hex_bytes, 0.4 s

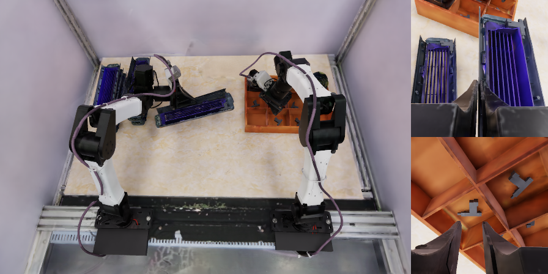R 229 881 592, -19 97 14, 61 1 79, 26. L -92 809 599, 97 19 16, 21 -26 -94, 4. Camera 956, -5 88 48, 100 6 0

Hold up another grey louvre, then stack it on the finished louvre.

7E480784F8037F3803B427ED7F37FD81A7EA800FFF
